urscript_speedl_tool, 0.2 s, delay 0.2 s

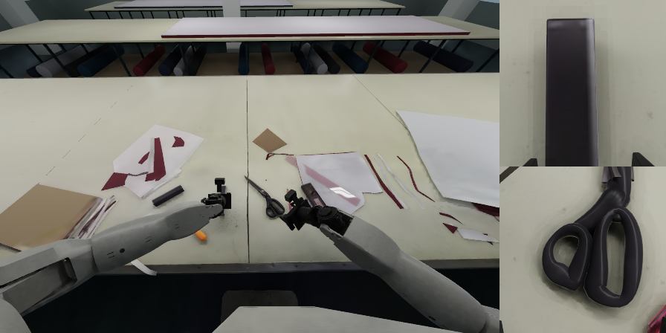R 158 657 281, -45 76 47, 72 0 70, 75. L -135 720 375, 1 81 58, 100 -1 0, 45. Base. Head 0 51. Camera 772, 0 78 63, 100 0 0

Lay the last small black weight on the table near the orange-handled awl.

speedl(in_tool([0.000, 0.000, 0.000, 0.00, 0.00, 0.00]), a=5) # right
rq_move(43) # right
speedl(in_tool([0.043, -0.192, -0.048, -0.40, -0.05, 0.56]), a=5) # left
rq_move(122) # left
set_base([0.000, 0.000, 0.00])
set_head([0.00, 0.00])
